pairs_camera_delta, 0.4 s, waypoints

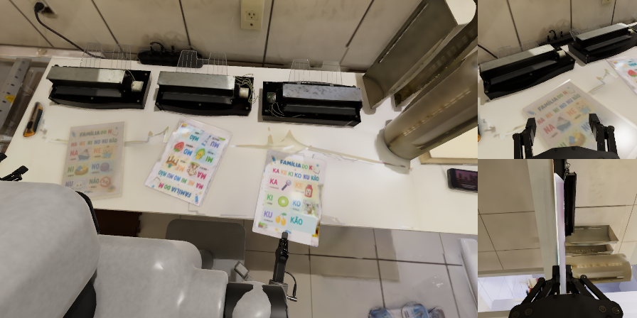R 148 246 719, 23 -91 35, 0 -36 -93, 6. L -623 12 607, 44 -69 58, 88 44 -15, 72. Camera 762, 0 -37 -93

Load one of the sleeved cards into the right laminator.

R: position x=+2 y=-12 z=-15 rotation rx=+0.1 ry=+0.0 rz=-0.1 grip=-6
